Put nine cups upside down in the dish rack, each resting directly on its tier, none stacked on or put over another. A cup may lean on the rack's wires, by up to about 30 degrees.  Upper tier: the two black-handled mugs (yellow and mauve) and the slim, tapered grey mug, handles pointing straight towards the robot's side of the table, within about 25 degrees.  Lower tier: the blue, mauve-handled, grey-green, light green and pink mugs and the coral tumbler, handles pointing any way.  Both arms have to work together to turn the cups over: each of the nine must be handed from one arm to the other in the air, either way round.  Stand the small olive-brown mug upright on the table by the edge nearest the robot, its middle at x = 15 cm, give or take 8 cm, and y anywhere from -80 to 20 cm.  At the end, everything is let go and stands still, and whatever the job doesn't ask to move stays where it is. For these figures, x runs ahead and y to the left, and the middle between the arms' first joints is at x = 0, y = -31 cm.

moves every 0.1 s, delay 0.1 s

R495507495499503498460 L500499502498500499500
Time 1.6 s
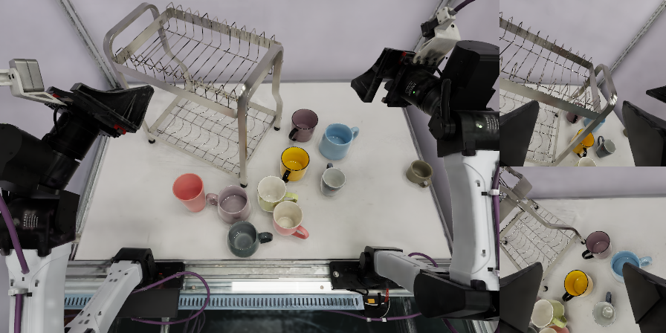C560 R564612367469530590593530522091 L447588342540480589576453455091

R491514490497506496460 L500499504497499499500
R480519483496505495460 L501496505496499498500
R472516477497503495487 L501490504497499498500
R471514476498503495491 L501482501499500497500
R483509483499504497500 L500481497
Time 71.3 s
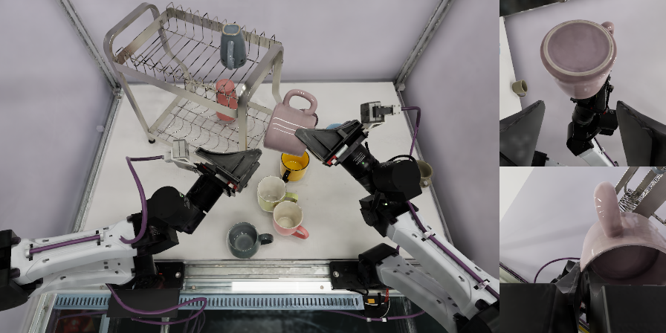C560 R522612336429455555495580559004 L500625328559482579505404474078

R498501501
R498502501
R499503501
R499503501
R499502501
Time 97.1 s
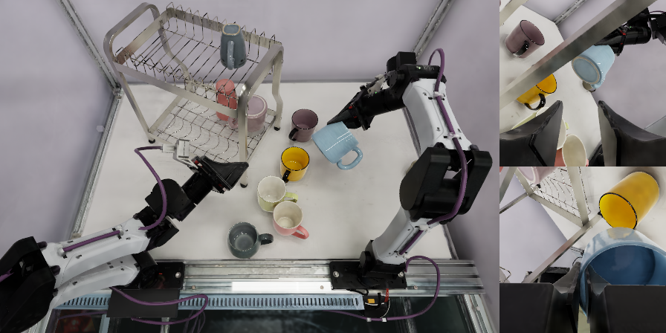C560 R552655372434570527551568447005 L493651340565490576541420455039

R484454485484519524495 L519479502488482484500
R485454485484519525495 L521483501487483485500
R485453487485520524495 L522485502487483485500
R485453486485520525495 L524482501488484485500
R485452485486520525495 L526482500488485485500
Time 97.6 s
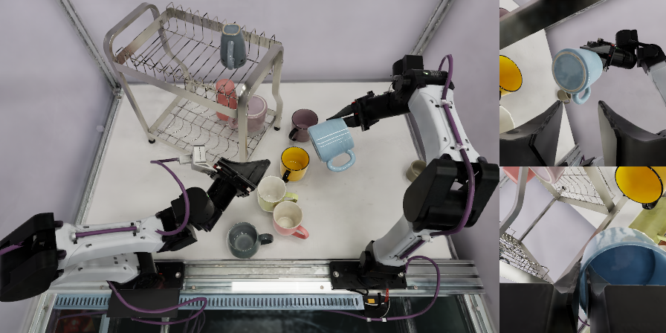C560 R550649369431566529525560424005 L506643336554491584529409472039

R487456488491514522495 L514489503491487490500
R487457489492513521495 L514491503491488491500
R488459490493512521495 L514493503491488492500
R488462489493511520495 L518492502491490493500
R488462488494509519495 L518495499493492495500
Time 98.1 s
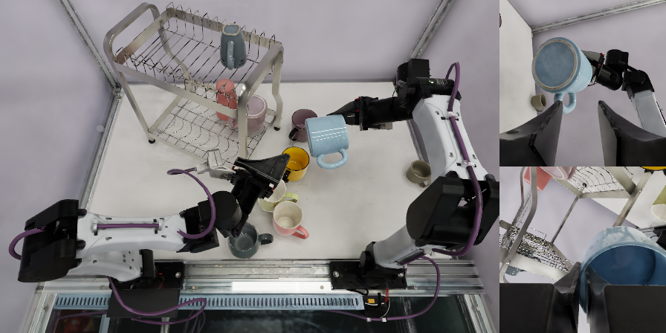C560 R548644367430563534501549413005 L517636334544492589515402484039

R488461489497507518495 L512499501494492497500
R489464489498506517496 L509500502495493498500
R489466489499504516496 L508501502495494499500
R489467489501503515496 L506502502496495500500
R489467490502502514496 L504502502497495500500
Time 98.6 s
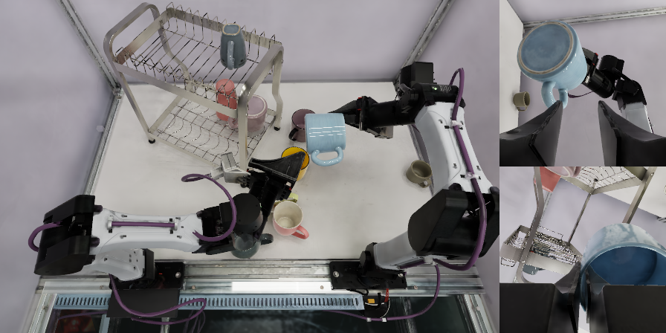C560 R548641366430561537487540409004 L524632332540494591507401490039

R489468489502501514496 L505504502497495501500
R488467489503500514496 L505504502497496502500
R488468489503500514496 L506503502497496502500
R488469489504499513496 L503504502498496502500
R488469489505498512496 L501507502499497503500
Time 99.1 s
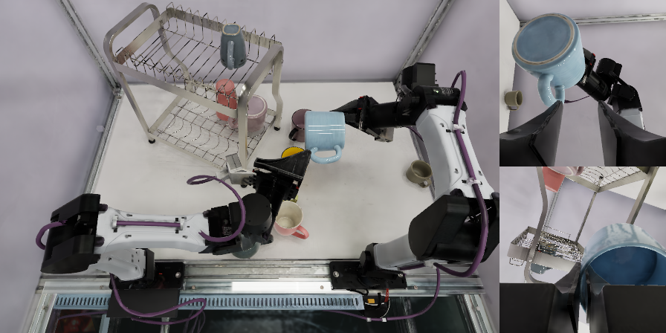C560 R548640366430560538481536409004 L526630331538495592503400493039

R488469490506497512496 L499509503499497504500
R488470490506497511496 L498508503499497504500
R488470490506497511496 L498507503499497504500
R489472490506496511496 L498507503500497505500
R490478492504496509496 L498506503500498504500
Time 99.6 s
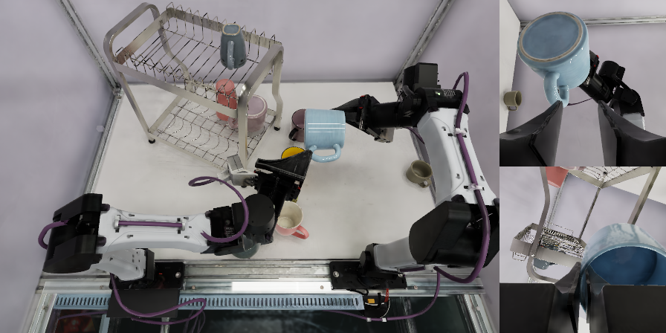C560 R547637365429558541479537410004 L527631331537496593503400494039

R493487495502496508496 L499504502500499503500
R495495499500497505496 L499502501
R498499500499498503496
hold
R500503501
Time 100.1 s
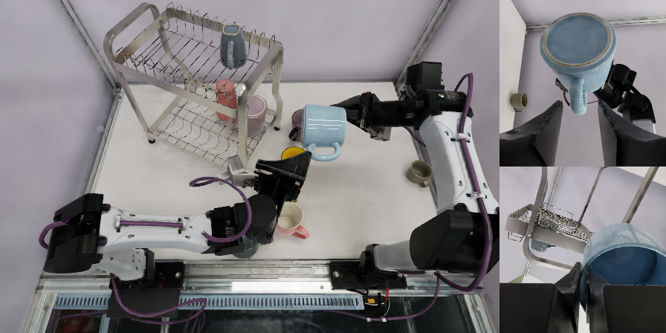C560 R545631363424550540479539410004 L527632332536497593506400495039

R501504502
R501504502
R501504502
R501503501
hold
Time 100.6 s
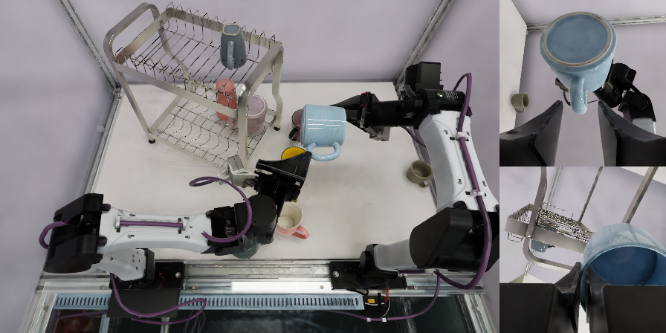C560 R545632363423550540479538410004 L527633332536498593507400495039

hold
hold
L502497501500501495505
L504495502500502491505
L506499505500502489500
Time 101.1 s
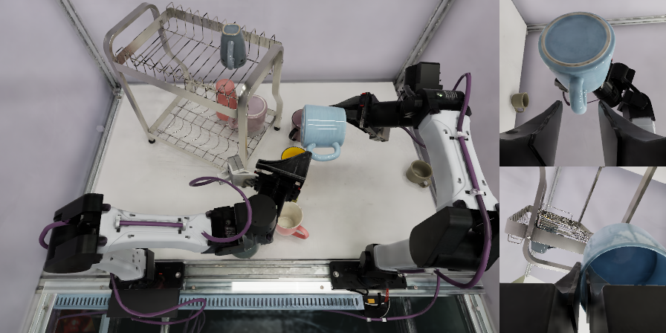C560 R545632363423551539479537410004 L527632332536497593506400494041

L509505506499503488500
L515509511499503491500
L517510513499503494500
L518508513499502497500
L514501509499503496500
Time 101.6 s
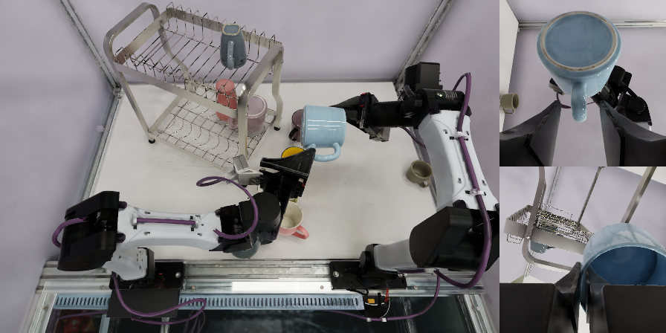C560 R545633363423551539479537410004 L530634335536495593500400495043

L512496507500503496500
L510497507500502496500
L511499508499502497500
L512501508499502497500
L511501507499502498500
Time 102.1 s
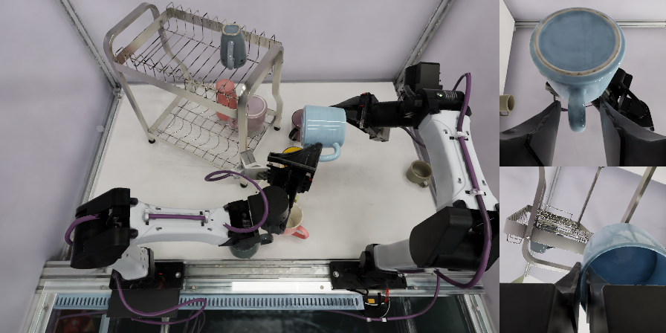C560 R545633363423551539479537410004 L534633337536494593498400495043

L511502508
L510504507
L508506505
L505507503
L505507502
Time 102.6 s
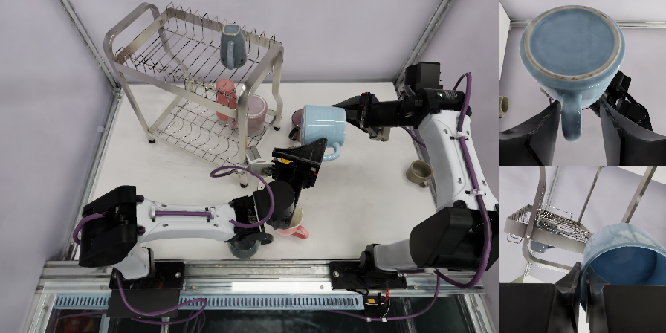C560 R545632363423551539479538410004 L536632339536494593496400495043

L504506502
L504506502
L503505502
L502504501
L501502500
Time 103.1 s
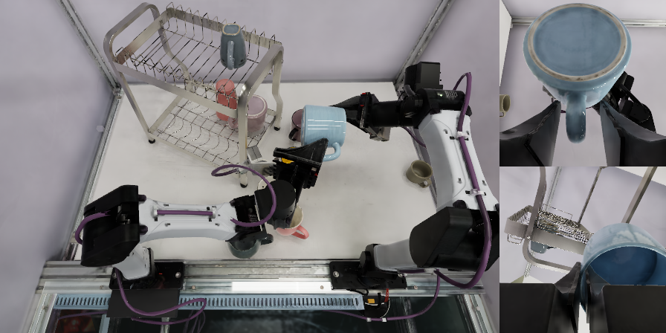C560 R545632363423551539479538410004 L537633340537494593496400495043

hold
hold
L500501500500499500460
L500500500500499500460
L499500500500499500468
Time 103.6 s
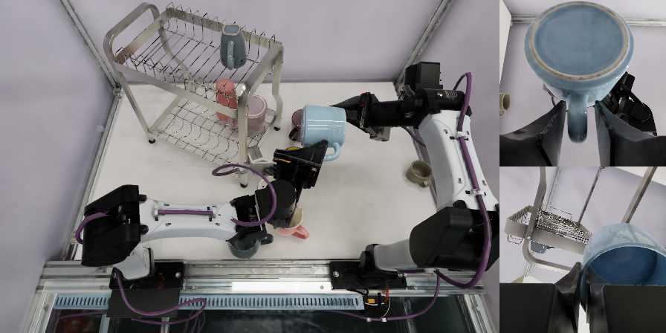C560 R545632363423551539479538410004 L537634340538495593496400496024

L499499500501500500485
L499499500501500501485
L499499500501500501485
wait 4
R500501500500500500536
R500501500500500500536
R500501500500500500531
R501504501 L498494499500500495490
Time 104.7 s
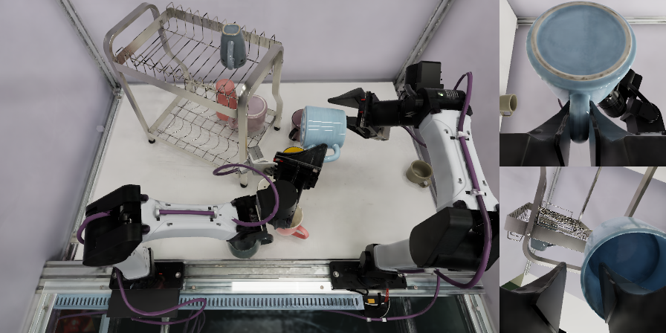C560 R545631363423550539479538410038 L538635340537496593500400495015

R501504500 L498493499500500495490
R501504500 L498493499500500495490
R501504500 L499493499500500495490
R506505494500498499500 L496496502500500496490
R511507488500496499500 L494498505500499497490
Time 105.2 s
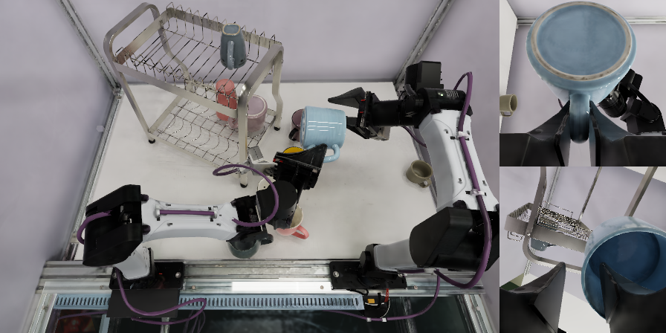C560 R545631363423550539479538410039 L538636340537496593500400495015

R522507486499496499500 L483504498498499502490
R532507486499497499500 L472507490496499506490
R532507488499497499500 L468505484496499508490
R530512496500494496500 L463500478495499509490
R527518501501492492500 L463498474495499509490
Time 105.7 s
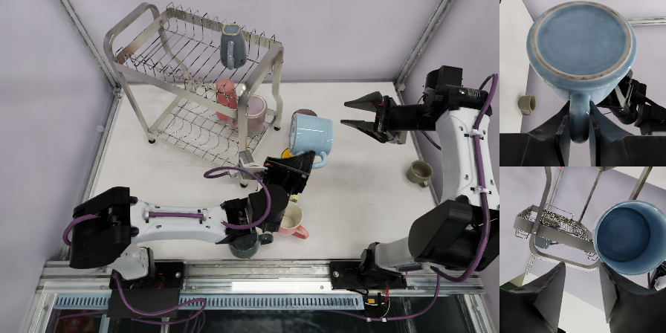C560 R555632360424551541479540411039 L531642339537502593509400498015

R527523506501491488500 L460501471495499511490
R520521503500493490500 L467502479496498509490
R516523504500493487500 L464504482496496510490
R512524506500492486500 L462507482496496511490
R513526511500492483500 L456511478496496514490
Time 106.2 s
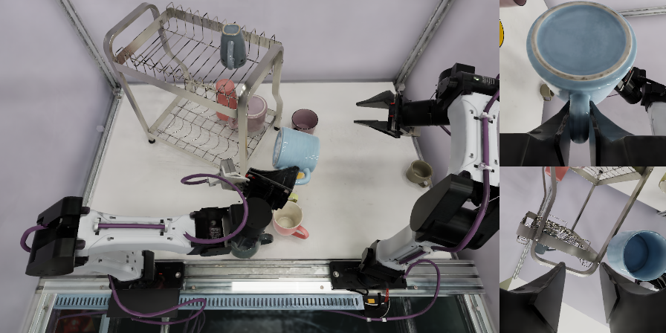C560 R563636363427556539489546412039 L520642329540511591521402503015

R511525509499494486500 L462507483497495511490
R508527508499493485500 L458505487498494512490
R504527508499491484500 L454507490499493514490
R502527512500490482500 L450508488499494515490
R501530514500489480500 L443503491500494516490
